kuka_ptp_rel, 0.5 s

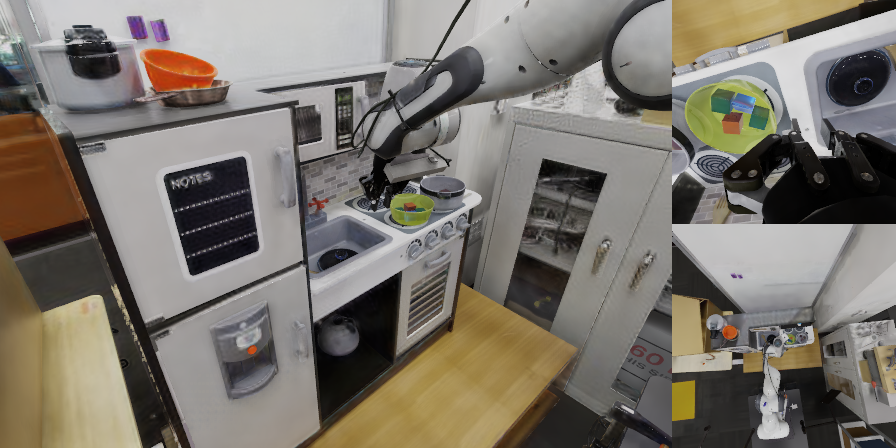R joints -3 41 -10 -84 7 140 2, 771 -162 70, 26 -7 -96, 29 96 1, 32. Camera 221 457 469, 67 -57 -48, -66 -75 -3

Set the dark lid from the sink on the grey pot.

PTP_REL {A1 3.82, A2 0.73, A3 1.43, A4 -4.12, A5 -0.88, A6 6.63, A7 1.19}
